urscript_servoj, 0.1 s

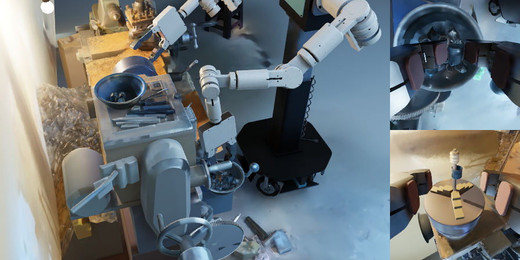R joints 139 -75 28 85 6 -44 -31, 817 -113 1003, 82 40 -40, -46 4 -89, 101. L joints -144 -81 121 -42 -34 98 63, 586 482 756, -16 -4 -99, -96 -21 16, 27. Torso joints 331. Base. Head 0 35. Camera 1123 1806 2258, -22 -71 -67, -96 29 0
servoj([2.4272, -1.3097, 0.4821, 1.4883, 0.1025, -0.7766, -0.5336]) # right
rq_move(0) # right
servoj([-2.5089, -1.4138, 2.1126, -0.7282, -0.5909, 1.7173, 1.0970]) # left
rq_move(187) # left
set_torso([0.331])
set_base([0.000, 0.000, 0.0000])
set_head([0.0002, 0.6102])

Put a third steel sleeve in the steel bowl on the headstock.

rq_move(1) # right
servoj([-2.5321, -1.4124, 2.1105, -0.8128, -0.5760, 1.7779, 1.0044]) # left
rq_move(188) # left
set_base([0.000, 0.000, -0.0001])
set_head([0.0016, 0.6123])
